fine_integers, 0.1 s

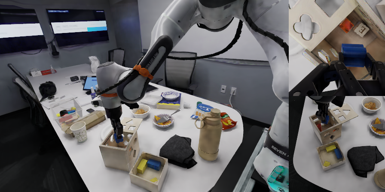R 552 286 161, 4 2 -100, -97 24 -4, 40. Camera 32 516 603, 71 -57 -42, -66 -75 -10
55174,28572,16062,-19069,24403,-216,3976

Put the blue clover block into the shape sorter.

55669,28981,11531,-19106,24027,-75,0
